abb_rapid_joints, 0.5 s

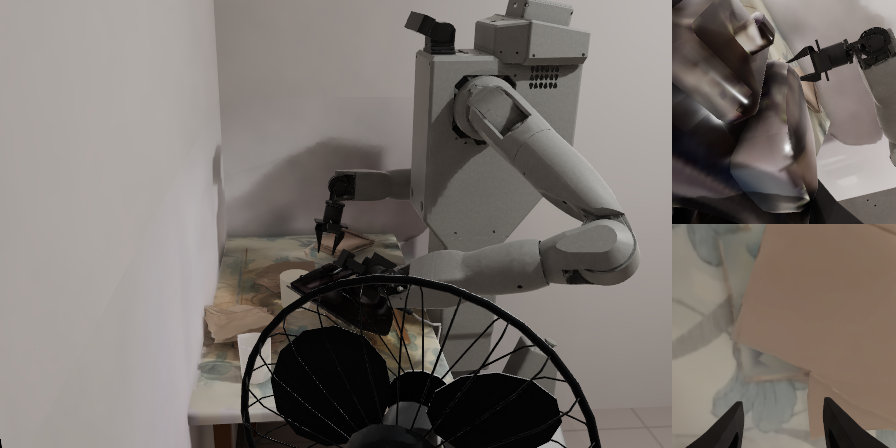R joints 21 -31 4 123 54 -21 81, 361 -257 76, 21 17 -96, 98 -5 20, 43. L joints -39 60 3 -120 76 30 41, 316 205 206, 21 -95 -22, -52 -31 80, 25. Camera 551 1733 893, -10 -93 -34, -99 11 0
T_ROB_R: MoveAbsJ [20.5,-31.5,3.7,123.1,54.4,-20.8,81.5], vmax, fine, tool0;
T_ROB_R: g_MoveTo 42.8;
T_ROB_L: MoveAbsJ [-39.3,60.2,3.3,-120.4,76.0,30.1,41.4], vmax, fine, tool0;
T_ROB_L: g_MoveTo 24.9;

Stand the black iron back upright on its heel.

T_ROB_R: MoveAbsJ [20.3,-31.6,3.5,122.9,54.2,-20.7,81.6], vmax, fine, tool0;
T_ROB_R: g_MoveTo 43.7;
T_ROB_L: MoveAbsJ [-38.0,65.2,4.7,-116.5,57.5,14.8,60.5], vmax, fine, tool0;
T_ROB_L: g_MoveTo 0.0;
